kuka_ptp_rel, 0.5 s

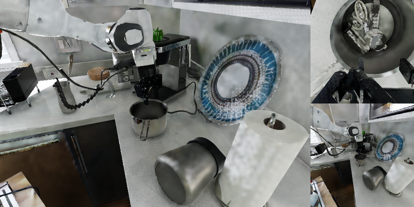R joints -10 12 2 -100 -8 114 87, 621 -119 156, 2 -13 -99, 100 -4 2, 60. Camera 140 -559 536, 64 56 -52, 65 -76 -2

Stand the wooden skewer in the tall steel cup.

PTP_REL {A1 0.04, A2 -1.54, A3 0.63, A4 -3.80, A5 11.85, A6 8.43, A7 11.67}
GRIP(45.3)
